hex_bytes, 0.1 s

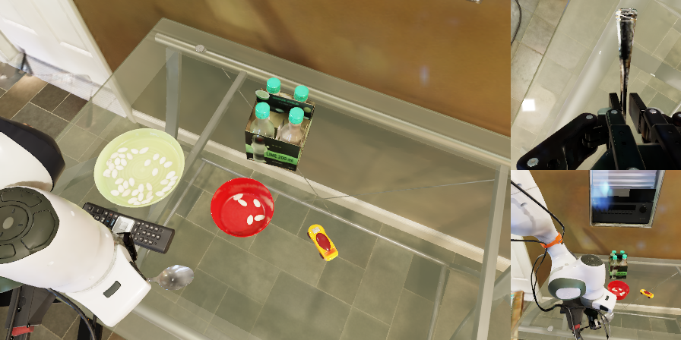R -220 620 90, -2 100 0, -7 0 100, 16. Camera 633, 0 89 45, 100 0 0

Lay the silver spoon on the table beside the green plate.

8008008007F67F9800A84
